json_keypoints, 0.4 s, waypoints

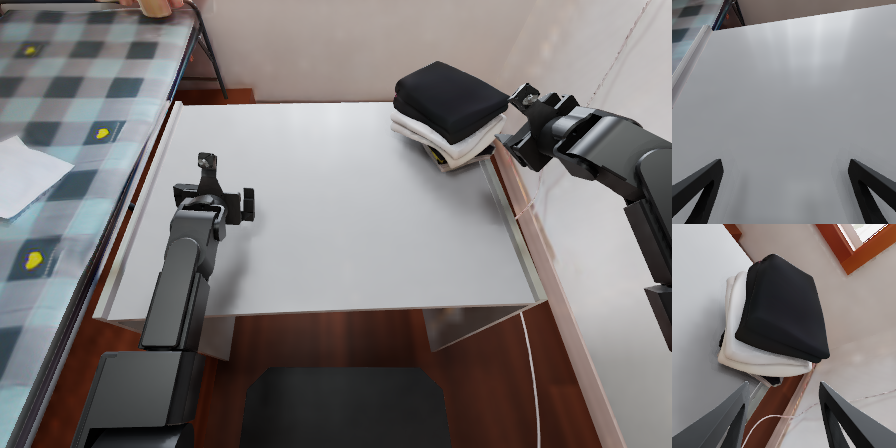R 643 -290 198, 84 19 -51, 50 -61 61, 55. L 601 269 54, 84 9 -54, 2 -99 -13, 99. Base. Camera 219 27 572, 50 0 -86, 0 -100 0
{"right": {"points": [542.2, -312.4, 258.6, 624.2, -267.0, 174.8, 662.0, -312.7, 220.3]}, "left": {"points": [500.3, 257.6, 118.1, 602.2, 209.5, 45.7, 599.6, 327.7, 61.7]}, "base": [0.0, 0.0, 0.000]}

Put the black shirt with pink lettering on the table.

{"right": {"points": [571.8, -331.8, 264.8, 639.9, -286.5, 169.1, 688.0, -303.9, 225.1]}, "left": {"points": [500.3, 257.6, 118.0, 602.2, 209.4, 45.5, 599.6, 327.6, 61.6]}}
